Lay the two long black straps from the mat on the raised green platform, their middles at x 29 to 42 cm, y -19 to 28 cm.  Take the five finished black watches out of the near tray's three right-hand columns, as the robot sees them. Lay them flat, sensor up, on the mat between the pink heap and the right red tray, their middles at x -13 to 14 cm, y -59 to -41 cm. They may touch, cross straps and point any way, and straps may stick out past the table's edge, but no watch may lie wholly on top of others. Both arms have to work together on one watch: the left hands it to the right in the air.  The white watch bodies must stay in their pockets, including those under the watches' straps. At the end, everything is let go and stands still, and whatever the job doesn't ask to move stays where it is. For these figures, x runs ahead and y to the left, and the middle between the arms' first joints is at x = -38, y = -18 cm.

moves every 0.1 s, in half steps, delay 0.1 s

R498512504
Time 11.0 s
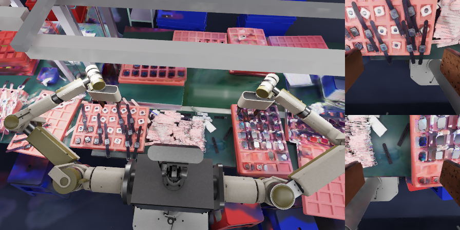C561 R603739385499600502600501491084 L417740394500600503600500491084

R493544514500498496500
R488586525498494494500
R478628527498492494500
R471658520498488494500
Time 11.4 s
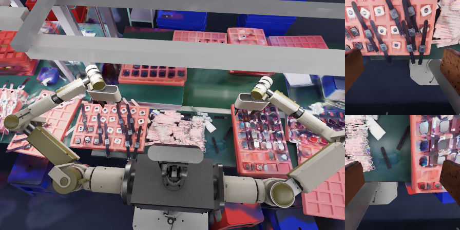C561 R602752390501600503600499492084 L417740394500600503600500491084

R462684508496484494500
R453700491496482496500
R442702472496480500500
R437686452494480502500
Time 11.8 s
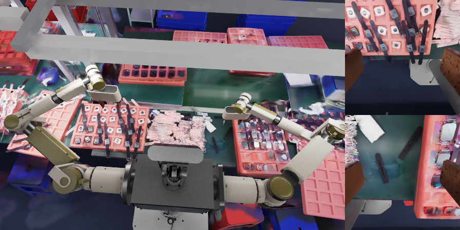C561 R593796392504600502600496504084 L417740394500600503600500491084

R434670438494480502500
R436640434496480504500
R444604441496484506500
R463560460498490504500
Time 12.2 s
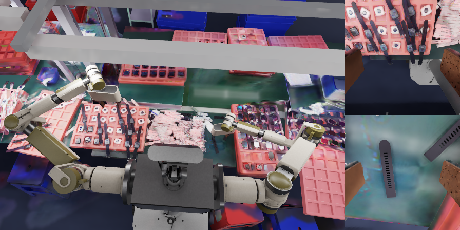C561 R582825380501600500599499517084 L417740394500600503600500491084

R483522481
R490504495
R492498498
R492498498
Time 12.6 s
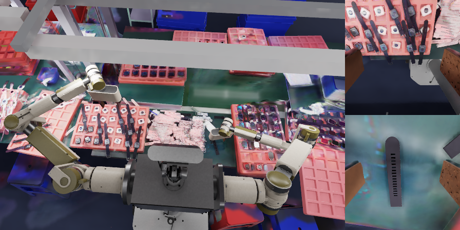C561 R581829378501600500598499518084 L417740394500600503600500491084

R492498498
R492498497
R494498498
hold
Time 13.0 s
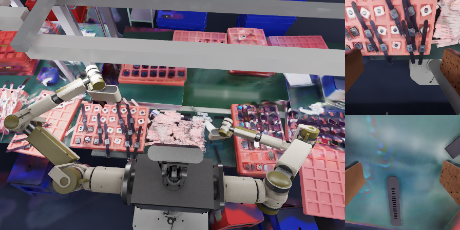C561 R580828378500600500598500519084 L417740394500600503600500491084

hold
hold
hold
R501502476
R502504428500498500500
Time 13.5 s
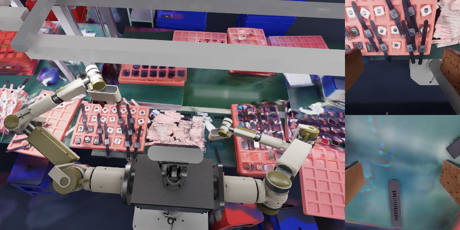C561 R579828377500600501598500519084 L417740394500600503600500491084

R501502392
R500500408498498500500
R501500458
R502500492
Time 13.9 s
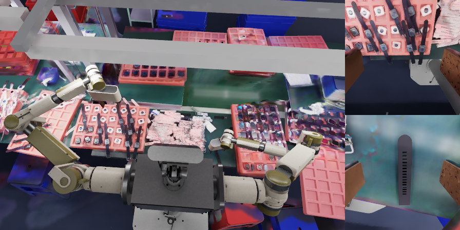C561 R579828360500600500598500521084 L417740394500600503600500491084

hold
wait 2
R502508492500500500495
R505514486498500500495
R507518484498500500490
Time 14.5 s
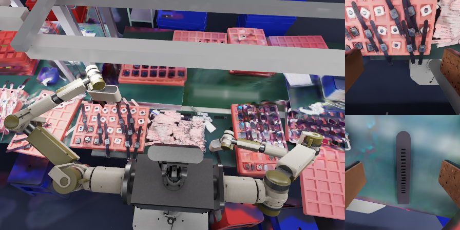C561 R580830359500600500598500521080 L417740394500600503600500491084

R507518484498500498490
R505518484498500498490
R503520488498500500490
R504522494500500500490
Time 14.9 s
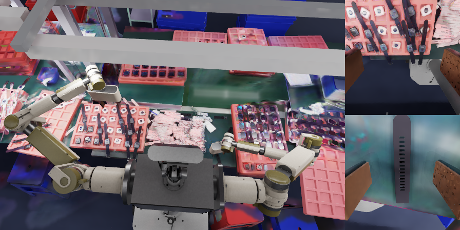C561 R581833356501600498598500521065 L417740394500600503600500491084

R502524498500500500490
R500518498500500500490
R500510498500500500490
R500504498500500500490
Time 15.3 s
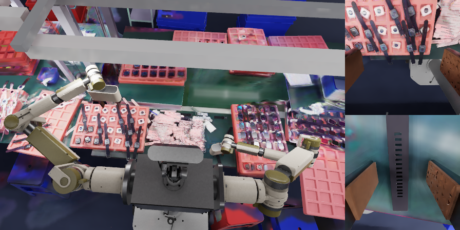C561 R581837356501600499598499520050 L417740394500600503600500491084

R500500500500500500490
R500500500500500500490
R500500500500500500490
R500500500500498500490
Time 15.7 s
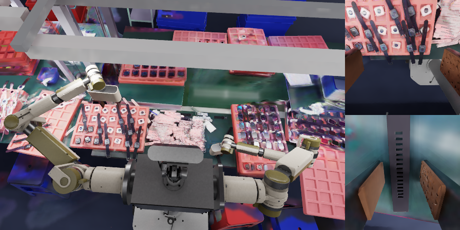C561 R581837356501600499598499520037 L417740394500600503600500491084

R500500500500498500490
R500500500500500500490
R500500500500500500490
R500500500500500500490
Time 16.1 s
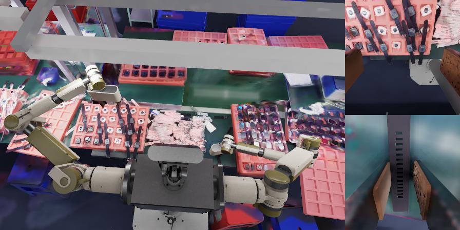C561 R581837356501600499598499521022 L417740394500600503600500491084

R500500500500500500490
R500500500500500500491
R500500500500500500495
R500500500500500500495
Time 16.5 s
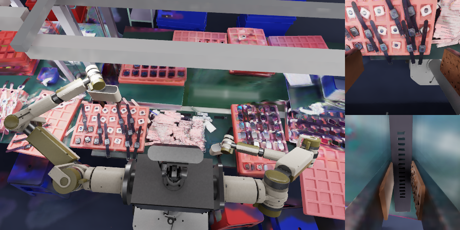C561 R581837356501600499598499521018 L417740394500600503600500491084

R500490500500500500495
R500478500500500500505
R500474502
R500474502
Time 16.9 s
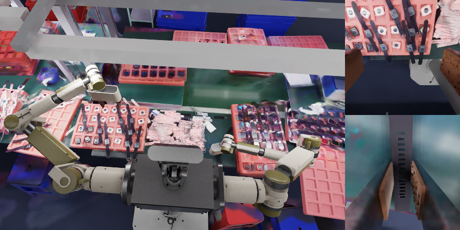C561 R581834356501600499598500521018 L417740394500600503600500491084

R498476506
R497476512
R499484510
R499486510
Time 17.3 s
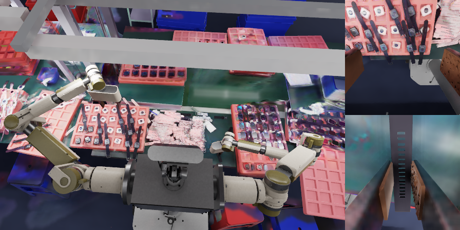C561 R581830357501600499598499521018 L417740394500600503600500491084

R497480514
R495476518
R497478516
R497478516
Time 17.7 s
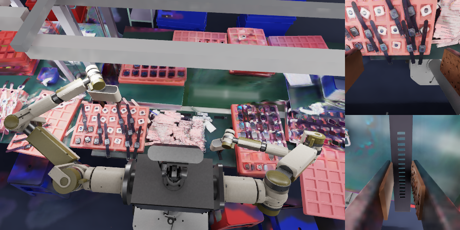C561 R581825360501600499598499520018 L417740394500600503600500491084

R497480514
R497480514
R497480512
R497480512
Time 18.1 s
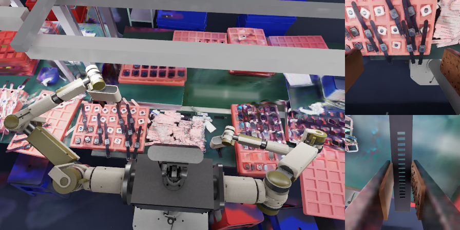C561 R580821363501600499598499520018 L417740394500600503600500491084

R497480512
R497478512
R499478512
R499480514
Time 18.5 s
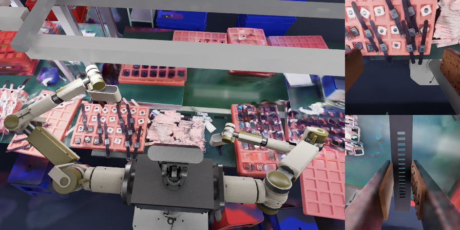C561 R579817365501600499598500520018 L417740394500600503600500491084

R497480514
R498488508
R498496504
hold
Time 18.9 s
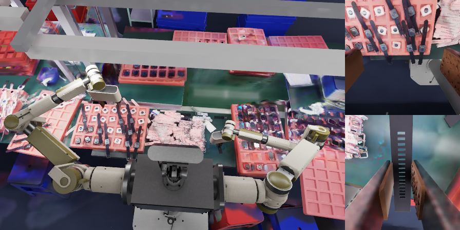C561 R579814367501600499598500520018 L417740394500600503600500491084

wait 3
R497502508500502500500
R484506529502508502500
R464510558506514506500
R443514588509520509500
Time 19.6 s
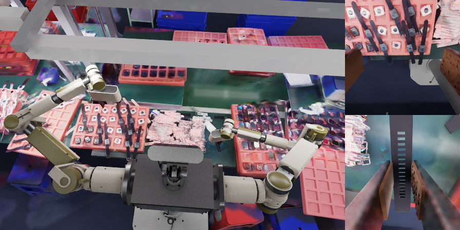C561 R575815373499600501599501515018 L417740394500600503600500491084

R427514611513526511500
R412512628515532513500
R396508639515534515500
R385500645515536517500
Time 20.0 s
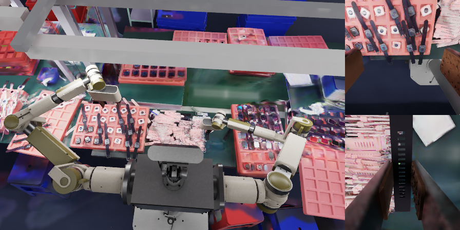C561 R558818400490599512599511492018 L417740394500600503600500491084

R377492646515536521500
R373482644515536523500
R370474638515536521500
R372466626515536521500
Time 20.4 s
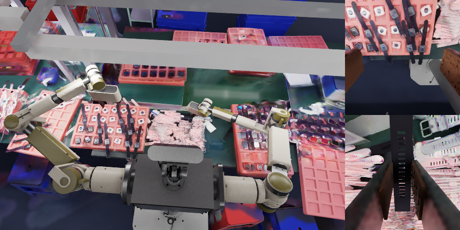C561 R536816428481595526591526469018 L417740394500600503600500491084

R375460612515532523500
R381456592513526523500
R397456581511526521500
R414458561509522517500
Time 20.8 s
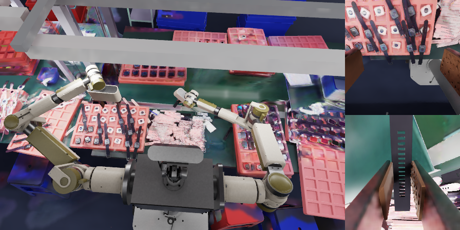C561 R509807454473586543573547451018 L417740394500600503600500491084

R427462547509516513500
R448472533507512512500
R471484516502506506500
R488494505
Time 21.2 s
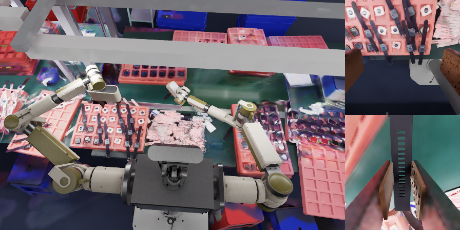C561 R497801461471582549564555447018 L417740394500600503600500491084

R496498500
hold
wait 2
R500510502
R500522502
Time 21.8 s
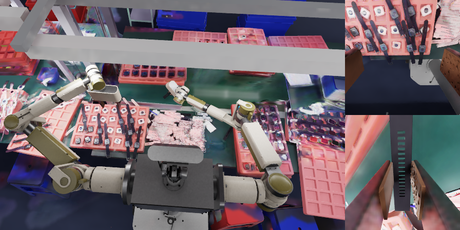C561 R498801462471582549564555446018 L417740394500600503600500491084

R498526498
R498526498
R500526500
R500528500
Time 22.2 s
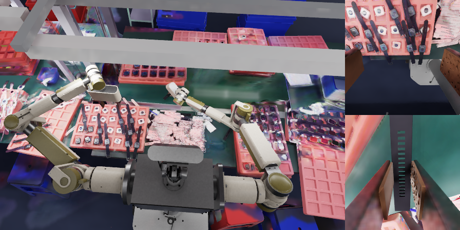C561 R497806462471582549564555446018 L417740394500600503600500491084

R500528498
R500526498
R498518498
R498512498
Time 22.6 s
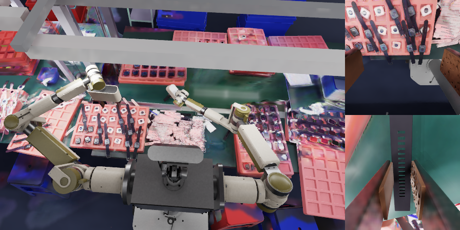C561 R498811462471582549564555446018 L417740394500600503600500491084

R498504500500500502514
R500502500500500502512
hold
hold
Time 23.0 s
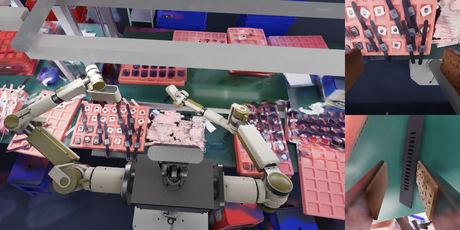C561 R497812461470582549564555447030 L417740394500600503600500491084

hold
hold
R500488500
R500476500
R500472500
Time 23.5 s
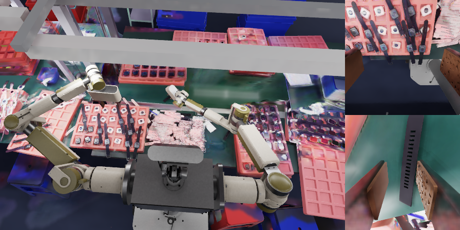C561 R497810461470582549564555447030 L417740394500600503600500491084

R500470500
R500470502
R500470502
R500472502
